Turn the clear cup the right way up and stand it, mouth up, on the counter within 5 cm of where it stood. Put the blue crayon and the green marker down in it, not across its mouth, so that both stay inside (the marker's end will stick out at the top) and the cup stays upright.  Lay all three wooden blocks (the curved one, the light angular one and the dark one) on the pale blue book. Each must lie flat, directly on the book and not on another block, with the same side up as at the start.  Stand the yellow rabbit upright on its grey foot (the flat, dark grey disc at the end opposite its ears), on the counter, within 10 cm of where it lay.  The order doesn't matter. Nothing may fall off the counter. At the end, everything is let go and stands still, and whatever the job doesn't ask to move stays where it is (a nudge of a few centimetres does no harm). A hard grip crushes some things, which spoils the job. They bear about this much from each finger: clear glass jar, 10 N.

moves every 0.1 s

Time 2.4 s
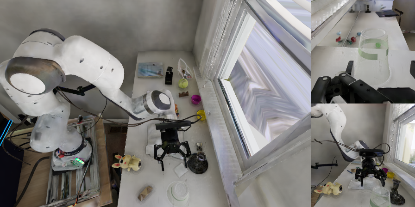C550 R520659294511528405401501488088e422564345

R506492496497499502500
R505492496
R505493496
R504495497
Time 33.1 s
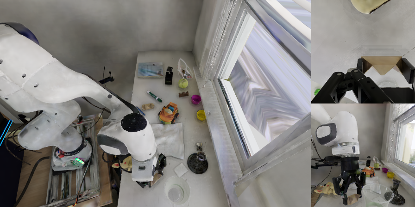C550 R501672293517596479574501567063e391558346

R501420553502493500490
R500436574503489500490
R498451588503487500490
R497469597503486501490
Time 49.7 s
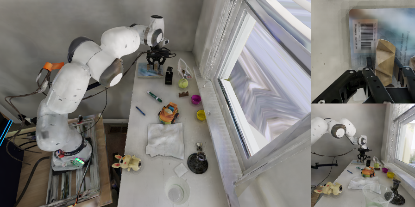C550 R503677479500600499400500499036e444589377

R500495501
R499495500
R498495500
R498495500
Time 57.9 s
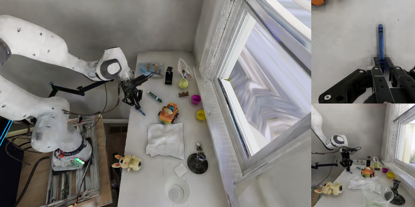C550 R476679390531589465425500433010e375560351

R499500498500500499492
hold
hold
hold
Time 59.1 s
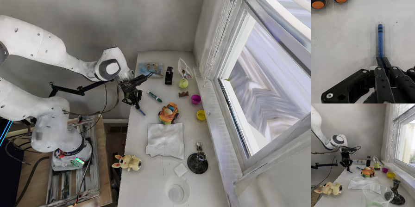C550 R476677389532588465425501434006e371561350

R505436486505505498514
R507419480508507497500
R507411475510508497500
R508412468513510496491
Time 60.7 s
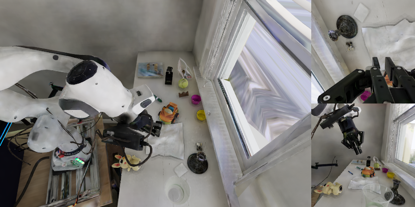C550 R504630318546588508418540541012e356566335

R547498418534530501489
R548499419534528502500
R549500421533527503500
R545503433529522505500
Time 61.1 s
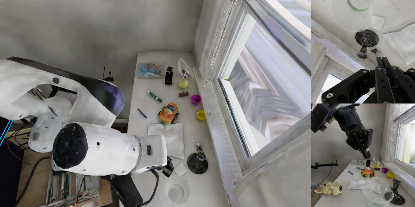C550 R513630294552582523437519575006e372561330

R541505442524517505500
R534506460517510505495
R528507474511505504514
R521504487506501502500
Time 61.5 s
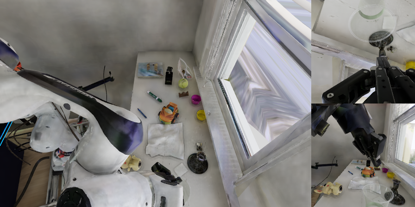C550 R520634282552580529449502586008e387559327

R516500495503498501500
R512496499501497500493
R509494500501496499486
R508493500501497499489
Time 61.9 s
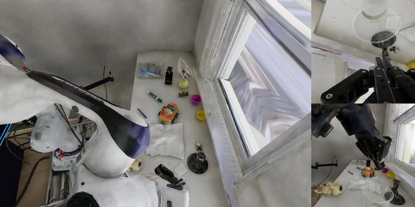C550 R522634281551581530450500586007e391559327

R507494500502497499500
R506496500501497499500
R505499499
R503501499
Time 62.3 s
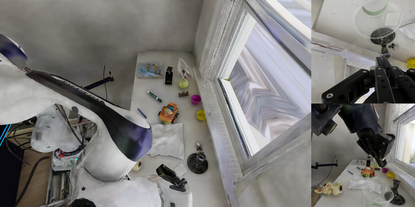C550 R523633281551580532448500585006e393559327

hold
hold
hold
hold
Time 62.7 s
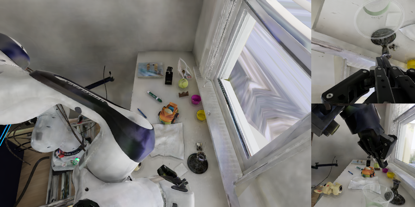C550 R524633281551580532447500585006e394559327

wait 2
R499499501
R499499501
R499499501
R499499501
R495502511496497499520
R491504521493494499520
R482511541484487498517
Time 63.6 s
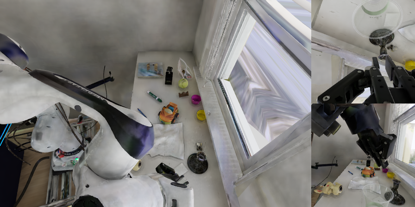C550 R523634283550581531444503583022e391559327

R474516558477482497508
R467520573472477497500
R461520580470474496500
R457520581469473497500
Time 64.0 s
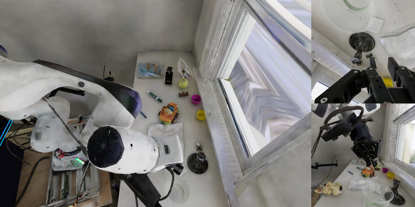C550 R516640304544587522425522563026e378560329

R456521580468472497500
R456521578468472498500
R457522576469473499500
R458522574469473500500
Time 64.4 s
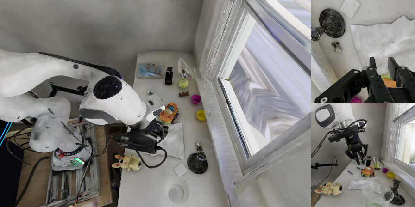C550 R506645326539592510411534531026e365563333

R460523572469473501500
R462523571470473502500
R463523572471472504500
R463522572472472506500
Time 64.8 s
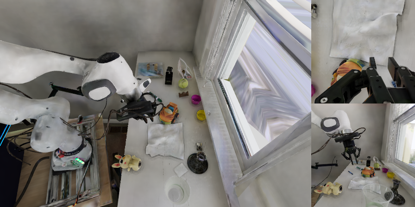C550 R493653353534594493406533486026e357565336

R464521572472472508500
R467520570473473509500
R470521569474473510500
R478518560477477509500
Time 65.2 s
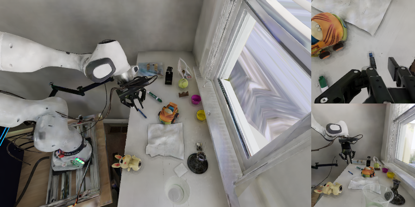C550 R480659375529593478414516452026e359565337

R485516554481480509500
R494512539486486507500
R499508528489491505500
R504505515493495502500
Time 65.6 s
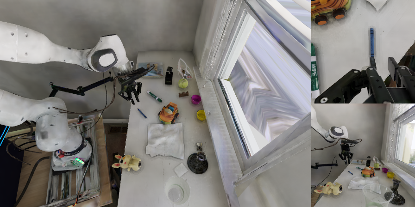C550 R475662387526592471422502438026e366562339

R506502508495497501500
R506500503496499499500
R506499501497499499500
R505498501497499498500
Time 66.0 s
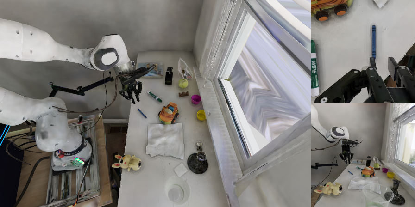C550 R475663388525592469422500437026e369561340

R505498501497499498500
R504499501497499498500
R503500501
hold
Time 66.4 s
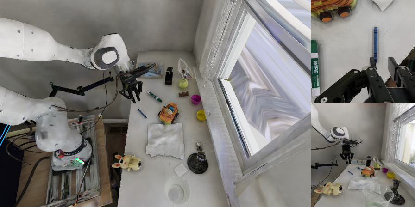C550 R476663389527591468424499435026e369561341

hold
hold
hold
hold
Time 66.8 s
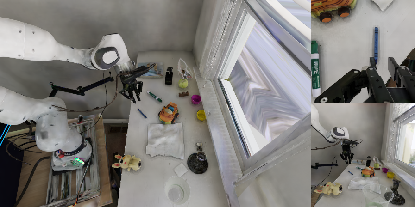C550 R476663389527591467423500436026e370561341

hold
R503511495500501500500
R506522492500502500500
R508534490
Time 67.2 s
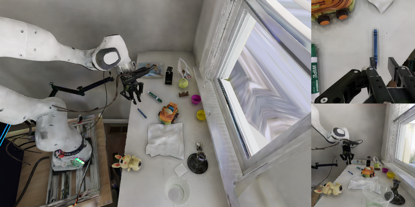C550 R477665387526590466422499437026e372560342

R508543490
R506541492
R503534495
R501525498
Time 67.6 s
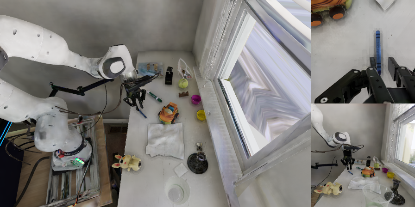C550 R479675385525590465421498438026e378559345

R501518499
R500513500
R499510499
R499509499
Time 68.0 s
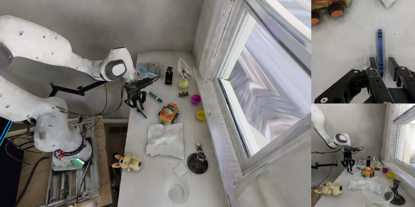C550 R480678384525590465421498438026e380559346

R499508499
R499507499
R498506500
R498505500
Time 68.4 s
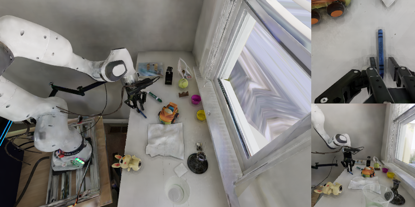C550 R480678384525590465421498438026e381559346

R498505500
R498504499502500499480
R499503499501500499480
R499501498501500500483
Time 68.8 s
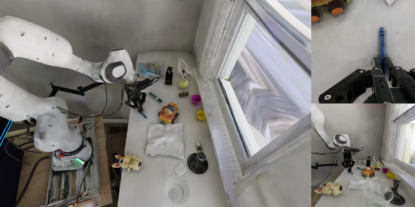C550 R480679385526591467422500438013e380559346

R498501498500500500493
R498501498
R498501498
R498501498
R498501498
R498501499
hold
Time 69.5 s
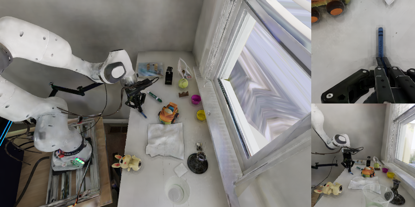C550 R480679384527591467422500438006e379559346

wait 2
R499489499
R499478498
R503454491503504499500
R507431486506506497500
R511412480509508495500
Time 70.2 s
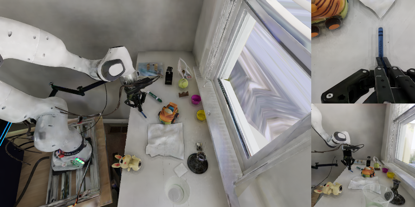C550 R481670380526591467418502443006e373560343

R512402476510509494500
R514405467513512493500
R516411460516515492500
R521428447521520491500
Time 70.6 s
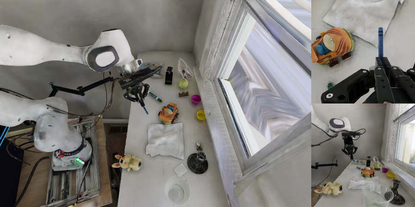C550 R487645368530591473411517457006e360564336

R526441436524524490500
R530459427526528490500
R534471424528530490500
R537481423530532490500
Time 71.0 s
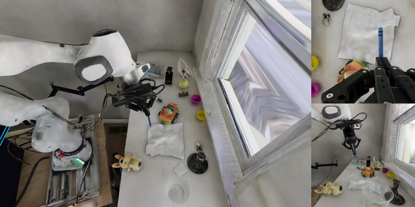C550 R494635345534593488406533491006e355567334

R540487422531533491500
R543489422531534493500
R546490420531534494500
R549491418532535496500
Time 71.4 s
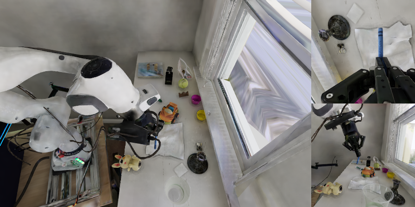C550 R503634321539592506413535535006e360565332

R551491416532535498500
R551493415531534500500
R552493415530532501500
R549496426526527502500
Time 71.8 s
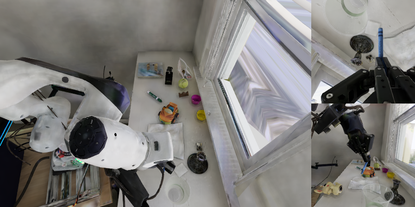C550 R513634296545587521434517573006e374561328

R546498437523522504500
R538500456515514504500
R532501471509508503500
R525498485504502501500
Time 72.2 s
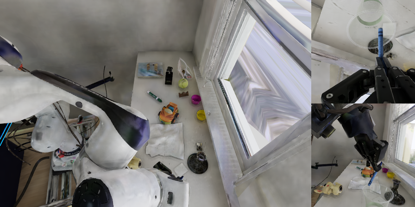C550 R521637282547584527448501586006e390559327

R519494494
R514490498
R511488499500497499500
R510487499500497499500
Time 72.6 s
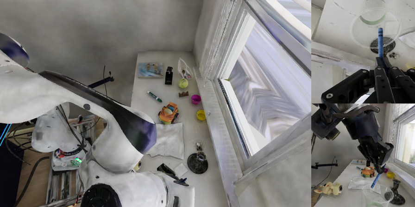C550 R523637282546584528449499586006e394559327

R509489499500497499500
R507494499
R504499499
R501502499
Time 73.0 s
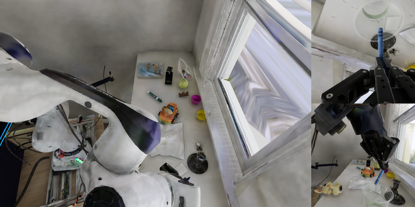C550 R525635282546584529447500585006e396559327

hold
hold
hold
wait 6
R499511501
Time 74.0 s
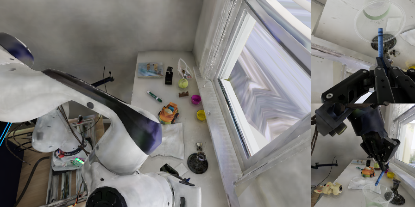C550 R525636281546584529447500585006e397559328

R498523502
R498542502
R498556501
R500559499
